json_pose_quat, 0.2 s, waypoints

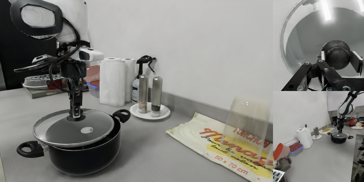R 469 -137 172, -7 2 -100, 27 96 -1, 46. Camera 281 -612 397, 67 68 -30, 72 -69 2
{"arm": {"position": [0.469, -0.137, 0.172], "rotation": [0.038, -0.138, -0.990, -0.003], "gripper": 0.046}}

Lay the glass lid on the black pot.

{"arm": {"position": [0.483, -0.141, 0.158], "rotation": [0.031, -0.139, -0.990, -0.002], "gripper": 0.006}}
